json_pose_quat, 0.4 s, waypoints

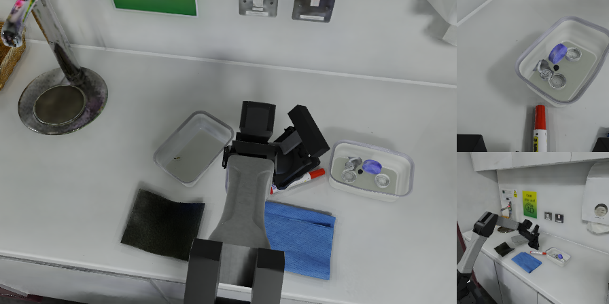R 535 -54 56, 47 -64 -61, -83 -55 -6, 34. Camera 152 6 750, 49 11 -86, 21 -98 0
{"arm": {"position": [0.535, -0.054, 0.056], "rotation": [0.185, 0.784, -0.435, 0.402], "gripper": 0.034}}

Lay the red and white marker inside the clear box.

{"arm": {"position": [0.533, -0.061, 0.019], "rotation": [0.187, 0.791, -0.439, 0.384]}}
